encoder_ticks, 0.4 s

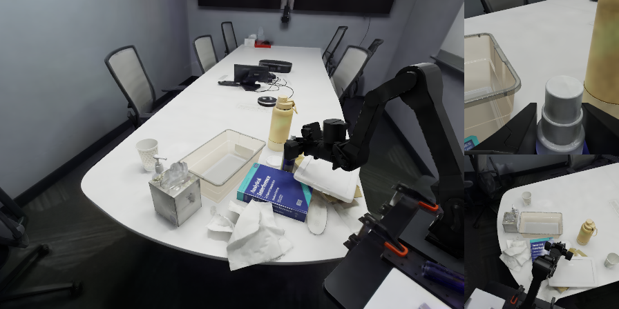R joints -8 132 43 75 0 0, 487 -69 165, 96 -13 -26, -14 -99 0, 23. Camera 70 572 602, 63 -53 -57, -63 -77 3
1955,3555,2534,2901,2045,2050,23

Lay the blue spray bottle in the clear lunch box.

1956,3517,2524,2880,2045,2050,0
